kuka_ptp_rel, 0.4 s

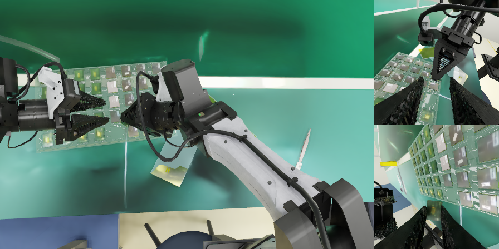R joints 27 99 57 -12 -37 51, 315 42 81, 14 74 -66, -15 -64 -75, 24. L joints 4 96 54 -31 70 58, 315 95 130, 16 -93 -32, -94 -24 24, 43. Camera 131 -2 712, 26 -13 -96, -4 -99 12

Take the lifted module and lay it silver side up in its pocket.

R: PTP_REL {A1 -6.69, A2 2.28, A3 -8.60, A4 29.15, A5 -16.99, A6 17.95}
R: GRIP(14.0)
L: PTP_REL {A1 -1.57, A2 -1.03, A3 -7.22, A4 22.67, A5 1.77, A6 -17.50}
L: GRIP(43.8)
